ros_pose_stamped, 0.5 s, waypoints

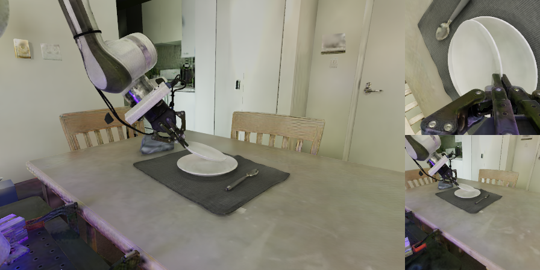R 512 59 99, 44 -45 -78, -56 54 -63, 4. Camera 30 -423 296, 74 63 -24, 65 -76 0
pose: {position: {x: 0.5115, y: 0.0586, z: 0.0992}, orientation: {x: -0.368, y: 0.868, z: -0.310, w: 0.120}}
gripper: {position: 0.0045}

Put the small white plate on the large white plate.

pose: {position: {x: 0.5311, y: 0.0616, z: 0.0954}, orientation: {x: -0.406, y: 0.854, z: -0.295, w: 0.138}}
gripper: {position: 0.0000}
